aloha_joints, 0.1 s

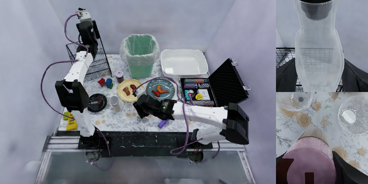R joints 67 82 56 -23 16 22, 175 16 130, 50 46 -73, 65 -76 -4, 47. L joints -4 112 109 0 -24 -1, 598 333 364, 94 35 -6, 35 -94 -1, 49. Camera -119 25 848, 50 1 -87, 0 -100 -2
[-0.078, 1.960, 1.895, -0.003, -0.421, -0.017, 0.53, 1.165, 1.437, 0.974, -0.399, 0.276, 0.378, 0.51]

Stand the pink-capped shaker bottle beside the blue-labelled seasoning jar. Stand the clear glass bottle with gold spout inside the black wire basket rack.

[-0.065, 1.941, 1.800, 0.024, -0.334, -0.021, 0.08, 1.273, 1.414, 0.933, -0.401, 0.336, 0.451, 0.02]
